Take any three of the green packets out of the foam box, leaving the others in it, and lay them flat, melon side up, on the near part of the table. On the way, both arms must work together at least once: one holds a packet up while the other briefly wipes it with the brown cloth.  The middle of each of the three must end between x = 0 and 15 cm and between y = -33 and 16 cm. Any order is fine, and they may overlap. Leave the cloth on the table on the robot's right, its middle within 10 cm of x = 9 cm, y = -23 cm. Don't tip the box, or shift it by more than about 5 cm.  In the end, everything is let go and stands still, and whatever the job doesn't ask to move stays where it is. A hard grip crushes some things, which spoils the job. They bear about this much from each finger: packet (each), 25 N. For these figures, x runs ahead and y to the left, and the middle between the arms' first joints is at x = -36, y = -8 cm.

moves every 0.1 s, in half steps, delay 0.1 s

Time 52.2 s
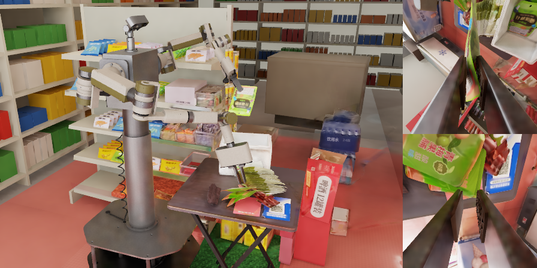C520 R549694623531594489589467469015 L553614722544569443507561579010

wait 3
R500502500
R502504499
R501504497
R502504499
R502504499
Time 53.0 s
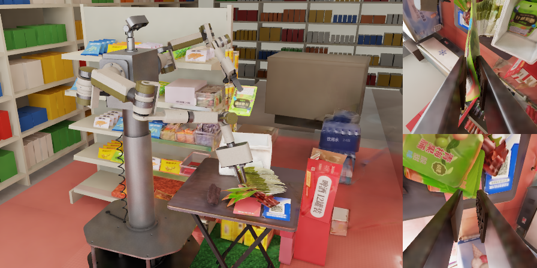C520 R549694623531594489589467469015 L553614722544569443507561579010

R502506499
R501506497
R500504500
R500504500
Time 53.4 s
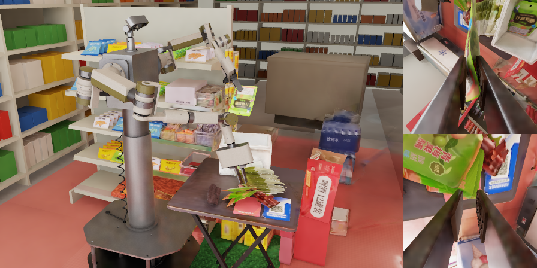C520 R550695623532594489589467469015 L553614722544569443507561579010

R502504499
R501506497
R501506497
R502504499
